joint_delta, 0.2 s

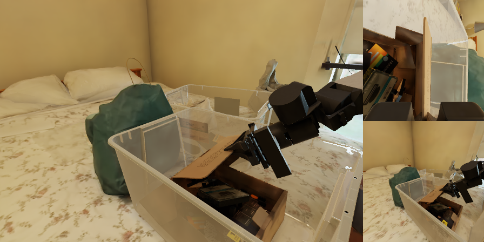R joints 59 107 79 -8 21 -61, 345 379 164, 70 45 -56, 59 8 80, 6. Camera 107 766 449, 67 -61 -42, -67 -74 0

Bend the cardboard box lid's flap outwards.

R519478462532520503494
